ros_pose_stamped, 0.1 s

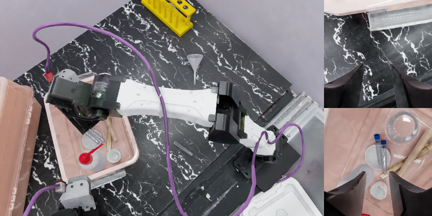R 416 66 137, 43 32 -85, 16 -95 -27, 36. L 206 188 133, 49 -27 -83, -49 -87 0, 45. Camera 152 6 776, 23 -20 -95, -66 -76 1
right_pose: {position: {x: 0.4161, y: 0.0657, z: 0.1372}, orientation: {x: -0.960, y: -0.045, z: -0.231, w: 0.154}}
right_gripper: {position: 0.0361}
left_pose: {position: {x: 0.2060, y: 0.1883, z: 0.1332}, orientation: {x: 0.925, y: -0.241, z: 0.284, w: 0.073}}
left_gripper: {position: 0.0454}

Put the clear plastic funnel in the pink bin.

right_pose: {position: {x: 0.4088, y: 0.0028, z: 0.1918}, orientation: {x: -0.970, y: 0.016, z: -0.214, w: 0.111}}
right_gripper: {position: 0.0305}
left_pose: {position: {x: 0.2063, y: 0.1882, z: 0.1334}, orientation: {x: 0.925, y: -0.241, z: 0.284, w: 0.073}}
left_gripper: {position: 0.0458}
